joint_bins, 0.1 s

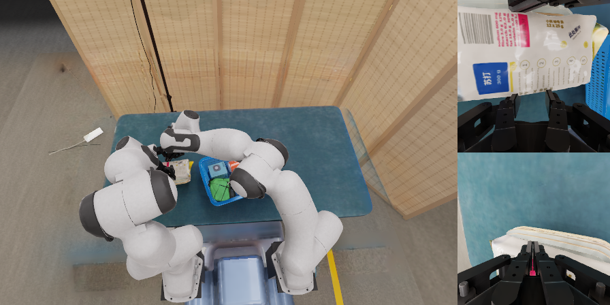R joints 39 40 6 -91 37 139 -34, 484 320 119, -16 48 -87, 6 -87 -49, 1. L joints 21 -3 -4 -152 -28 135 -9, 373 307 121, -6 -36 -93, 6 -93 36, 34. Camera -149 43 1238, 50 -3 -86, -6 -100 0

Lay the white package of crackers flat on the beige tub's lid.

127 129 128 130 128 127 128 0 128 125 128 125 128 128 129 102
